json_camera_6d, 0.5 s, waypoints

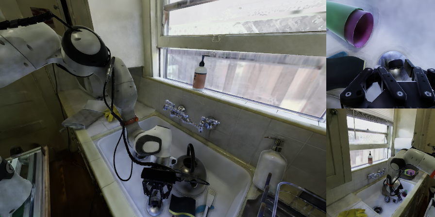R -35 429 553, -11 99 -6, -99 -10 11, 46. Camera 501, 2 -89 -46
{"arm": {"position": [-0.035, 0.429, 0.553], "rotation": [-0.100, -0.074, -0.992, -0.989, -0.100, 0.107], "gripper": 0.046}}

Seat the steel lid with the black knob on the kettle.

{"arm": {"position": [-0.037, 0.426, 0.552], "rotation": [-0.102, -0.075, -0.992, -0.989, -0.099, 0.109], "gripper": 0.046}}
